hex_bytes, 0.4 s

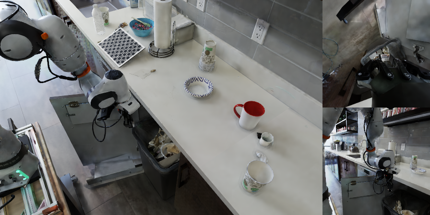R -154 925 727, 10 99 5, -2 -5 100, 36. Camera 832, 0 74 67, 100 -1 0

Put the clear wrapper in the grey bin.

5B6931C97681596883975
